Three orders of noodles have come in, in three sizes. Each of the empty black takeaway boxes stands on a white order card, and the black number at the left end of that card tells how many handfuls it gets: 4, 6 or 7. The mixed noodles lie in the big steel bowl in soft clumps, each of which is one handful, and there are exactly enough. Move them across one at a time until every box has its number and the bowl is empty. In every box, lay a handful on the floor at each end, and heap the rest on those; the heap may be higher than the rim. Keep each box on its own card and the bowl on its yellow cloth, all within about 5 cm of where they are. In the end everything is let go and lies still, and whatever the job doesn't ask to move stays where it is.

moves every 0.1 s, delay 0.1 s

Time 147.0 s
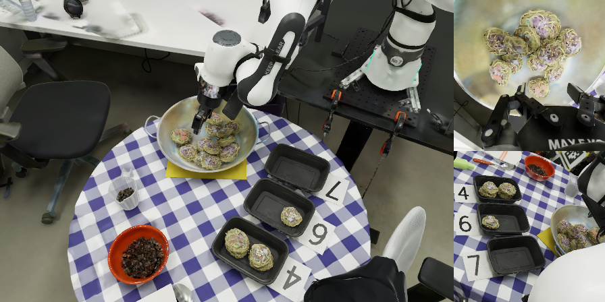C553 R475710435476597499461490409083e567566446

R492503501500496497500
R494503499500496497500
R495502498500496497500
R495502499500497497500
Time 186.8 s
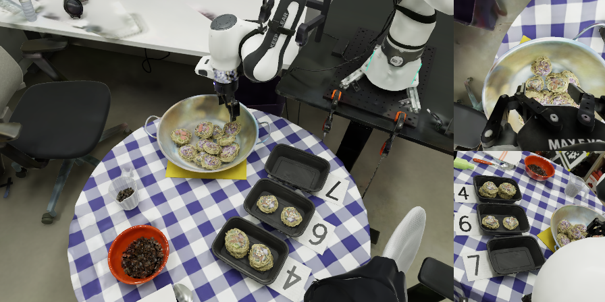C553 R497710449503600501547499412084e569557459

R504504502499484503500
R504504502499484503500
R502503502499487503500
R500501501499492503500
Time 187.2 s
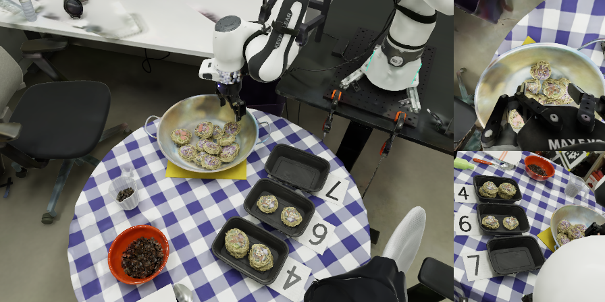C553 R500712449503600501560499420084e569556461

R497500500499496503500
R496499500499498503500
R495499500499499503500
R495500500499500503500
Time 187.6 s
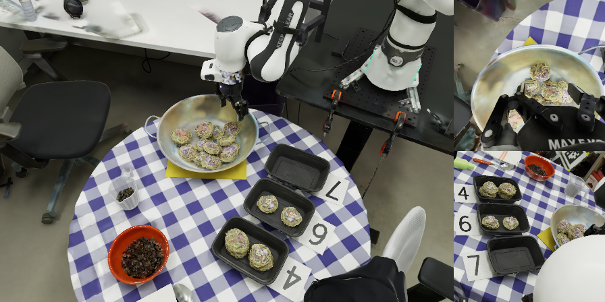C553 R500712449502600501563499422084e569556461

R496500501
R498500501
hold
hold
